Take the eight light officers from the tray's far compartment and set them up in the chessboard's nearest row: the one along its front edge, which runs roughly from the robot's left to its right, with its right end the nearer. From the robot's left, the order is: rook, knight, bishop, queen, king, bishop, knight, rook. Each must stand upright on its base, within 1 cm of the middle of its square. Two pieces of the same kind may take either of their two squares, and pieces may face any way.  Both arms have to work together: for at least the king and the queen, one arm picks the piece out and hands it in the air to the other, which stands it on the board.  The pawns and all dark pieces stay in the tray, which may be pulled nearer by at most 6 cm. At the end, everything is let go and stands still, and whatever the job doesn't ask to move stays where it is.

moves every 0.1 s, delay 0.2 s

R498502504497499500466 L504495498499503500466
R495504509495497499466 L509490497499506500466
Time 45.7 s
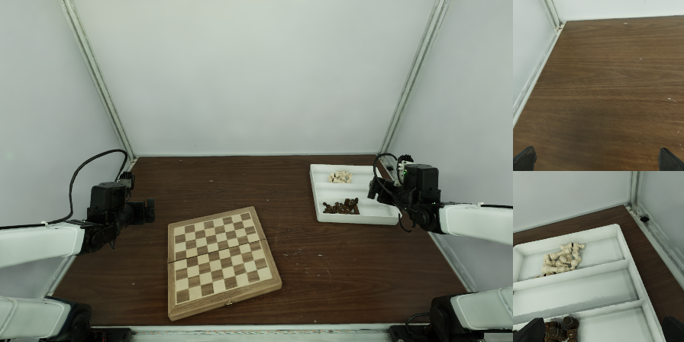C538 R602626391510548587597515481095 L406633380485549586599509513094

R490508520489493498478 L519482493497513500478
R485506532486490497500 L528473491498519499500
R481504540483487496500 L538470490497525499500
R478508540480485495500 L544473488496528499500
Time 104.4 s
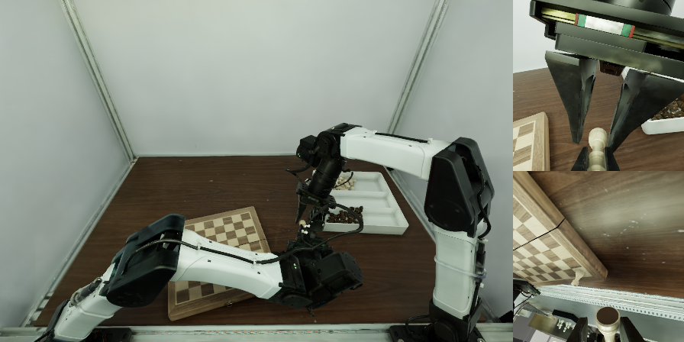C538 R530627356461586466591530472028 L531625350508515599599512491013

R526497523510488499500 L479482478487500500490
R532505528513484498500 L467479478481499499490
R534512531516480497500 L454484480476499500490
R534514534518477497500 L446486482473498499490
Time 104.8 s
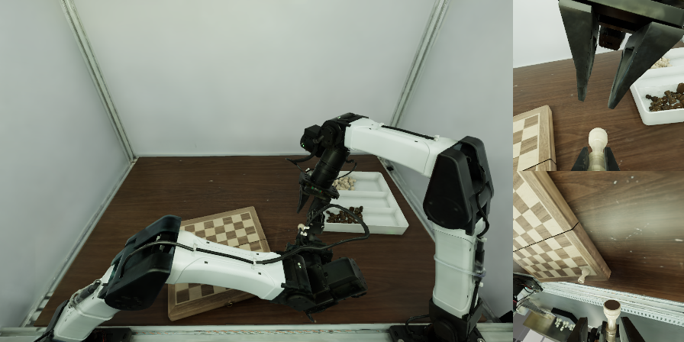C538 R532622361459586470591536479028 L529625346507521597599513490013

R527512525514482496500 L457489486479498499490
R527511526516481496500 L456500486478498501490
R528511528517480495500 L456511484477498502490
R525509524514483495500 L462514487481499503490
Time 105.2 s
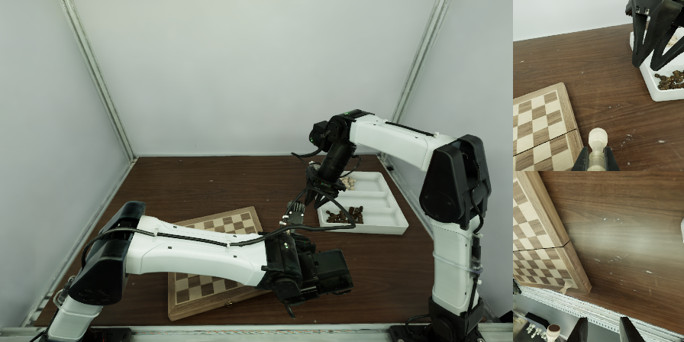C538 R539624369463589476592538498028 L518619341508542591599507488013

R527510530515482495500 L460508487479498501490
R528511533517480494500 L459504488477498500490
R524510527514483494500 L464503492481498500490
R526511531515482494500 L460504490479498500490
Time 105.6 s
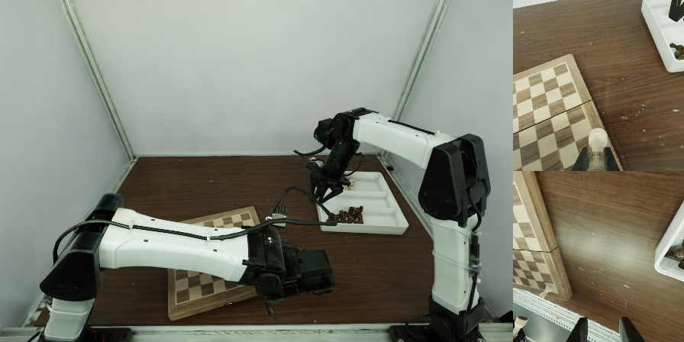C538 R543625375466592481591537517028 L508624337506559581599508487013

R528511534516480493500 L458506487478498500490
R524509529514484494500 L464508489481498502490
R528510532515482492500 L461507488479498501490
R529510533515480491500 L460508486477498501490
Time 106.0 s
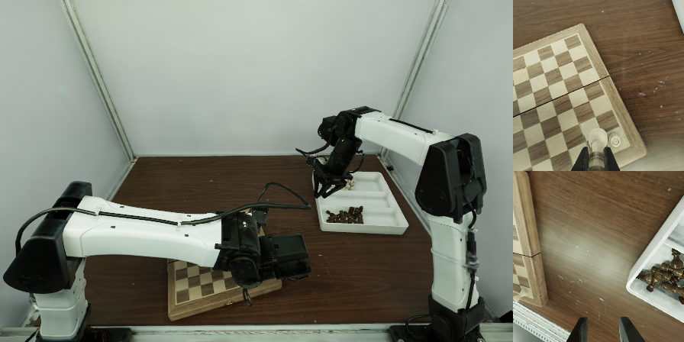C538 R548627382470595487588532535028 L498625334505573568599505488013

R525509529513483492500 L464509487481499502490
R527510532513482491500 L463510486480500501490
R530510532514481490500 L462514484478500501490
R526508529512483491500 L466516486481501502490
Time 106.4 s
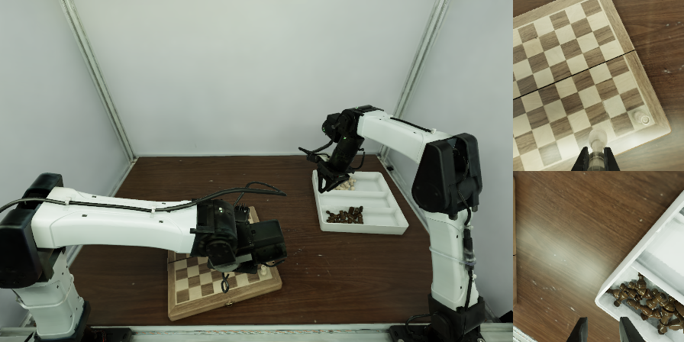C538 R553628390475597494582525551028 L488627332503585553599502490013

R529509532513482489500 L471517488483501501490
R531510536514479488500 L476521487485502500490
R534511541515476486500 L480523489488503501490
R537511544515475485500 L488518493492502500490
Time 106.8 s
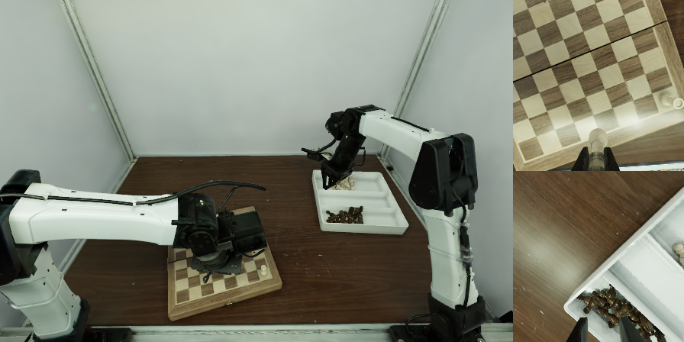C538 R558630397480598500574515565028 L479632329501593538600502492013

R539511544514475483500 L498508497495502498490
R537510541513475483500 L500503498497502498490
R531508531510480485500 L498501499
R528508527508483486500 L496501500
